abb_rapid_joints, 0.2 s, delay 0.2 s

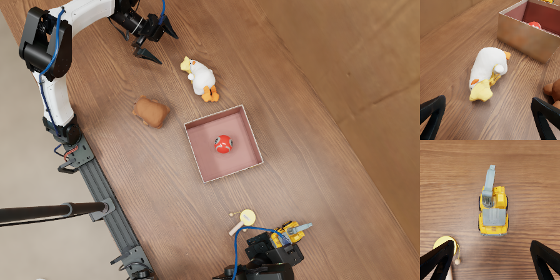R joints -18 87 56 -25 -10 -14, 375 -342 129, 57 -1 -82, -1 -100 1, 80. L joints 31 116 82 -57 60 92, 390 319 125, 44 -75 -50, -86 -50 0, 91. Camera 282 -126 1129, 8 14 -99, 87 -49 1
T_ROB_R: MoveAbsJ [-17.6,87.0,56.1,-25.5,-9.7,-14.1], vmax, fine, tool0;
T_ROB_R: g_MoveTo 79.8;
T_ROB_L: MoveAbsJ [31.4,116.4,81.7,-56.7,59.6,92.4], vmax, fine, tool0;
T_ROB_L: g_MoveTo 91.1;

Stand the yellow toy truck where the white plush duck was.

Stop;
